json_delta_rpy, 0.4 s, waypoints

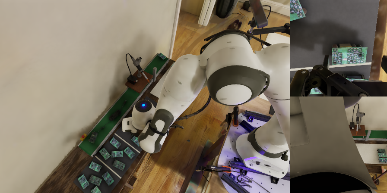R 489 218 41, 1 17 -99, -99 17 2, 88. Camera 311 430 993, 27 -43 -86, -85 -53 0

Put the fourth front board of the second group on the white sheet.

{"arm": {"position": {"x": 6.8, "y": 0.9, "z": -17.2}, "rotation": {"roll": -0.1, "pitch": -0.8, "yaw": 0.2}}}
